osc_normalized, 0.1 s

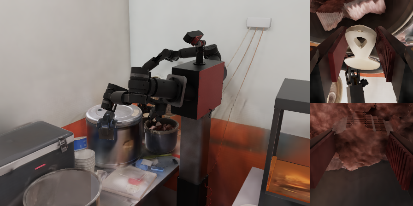R 545 -325 144, -18 -21 -96, 67 -74 4, 51. L 336 -116 229, 55 -46 -70, 55 83 -12, 31. Camera -763 1386 1045, 55 -76 -34, -81 -59 0

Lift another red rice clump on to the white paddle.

[0.007, 0.008, 0.037, 0.001, -0.004, -0.020, -0.18, 0.000, 0.000, 0.000, 0.000, 0.000, 0.000, 1.00]
